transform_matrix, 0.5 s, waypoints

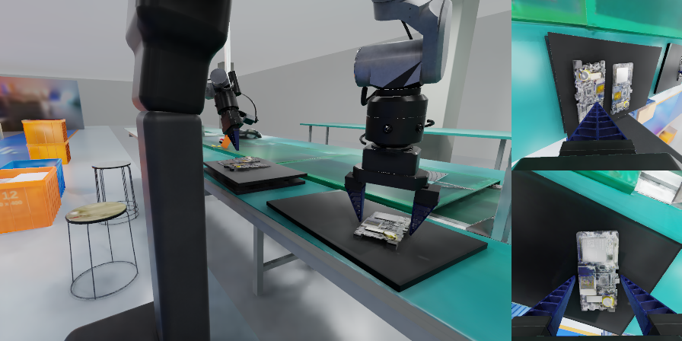R 233 -465 25, 16 7 -98, 35 -94 -1, 87. L 235 158 91, 8 -44 -90, -2 -90 44, 0. Camera -213 -724 232, 50 83 -23, 86 -52 0
right matrix: 0.924 0.346 0.160 0.233 0.340 -0.938 0.067 -0.465 0.173 -0.007 -0.985 0.025; gripper: 0.087
left matrix: 0.997 -0.024 0.080 0.235 0.014 -0.899 -0.437 0.158 0.082 0.437 -0.896 0.091; gripper: 0.000

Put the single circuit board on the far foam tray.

right matrix: 0.924 0.346 0.161 0.233 0.339 -0.938 0.067 -0.464 0.174 -0.008 -0.985 0.022; gripper: 0.082
left matrix: 0.996 -0.025 0.081 0.235 0.013 -0.899 -0.438 0.158 0.084 0.437 -0.895 0.091
